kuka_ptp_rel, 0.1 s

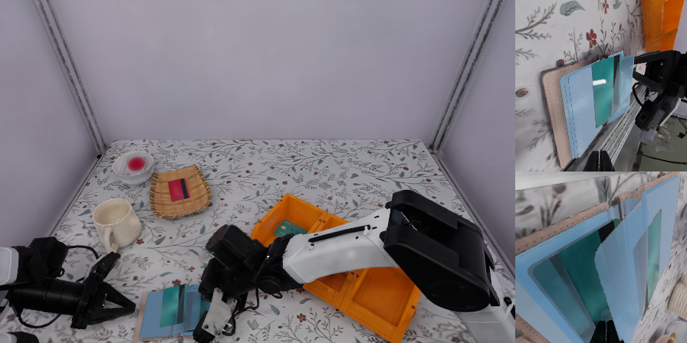R joints 68 129 84 -3 -8 -98, 188 131 21, 13 67 -73, 12 72 68, 0. L joints 8 74 17 -37 61 3, 141 271 52, 9 -87 -48, 4 -48 87, 0. Camera -165 -3 668, 76 3 -65, 3 -100 -2

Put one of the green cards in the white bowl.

R: PTP_REL {A1 0.12, A2 0.11, A3 0.58, A4 -0.05, A5 0.20, A6 0.35}
L: PTP_REL {A1 0.36, A2 -0.59, A3 0.34, A4 -1.25, A5 -0.23, A6 0.54}
